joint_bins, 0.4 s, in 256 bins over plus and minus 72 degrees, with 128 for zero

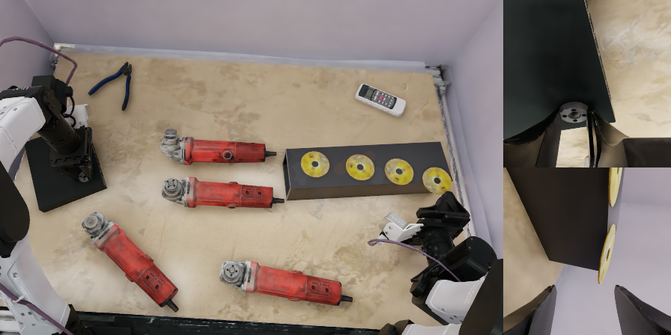R joints -32 93 8 64 -32 -101, 306 -453 74, 95 -3 -30, 30 -4 95, 56. L joints 11 123 93 -60 1 0, 366 371 39, -1 0 -100, 18 -98 0, 27. Camera 42 -24 822, 41 -1 -91, 3 -100 2

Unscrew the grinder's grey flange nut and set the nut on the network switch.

128 128 128 128 128 128 152 128 128 128 128 128 128 0
